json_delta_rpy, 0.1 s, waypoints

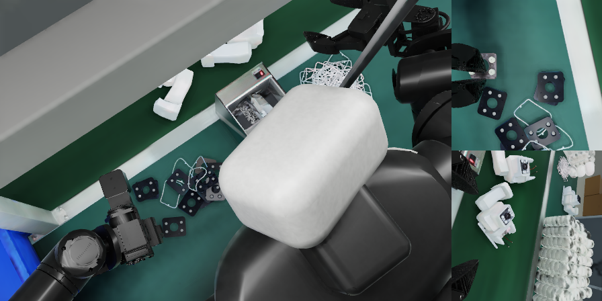R 375 -327 229, 77 24 -59, 29 -96 -1, 92. L 216 215 45, 5 -5 -100, -23 -97 3, 7. Camera 73 110 1128, 19 -13 -97, -57 -82 0

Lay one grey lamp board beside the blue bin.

{"left": {"position": {"x": 0.8, "y": 28.8, "z": -3.5}, "rotation": {"roll": 1.3, "pitch": 0.5, "yaw": 2.9}, "grip": 0.00}}
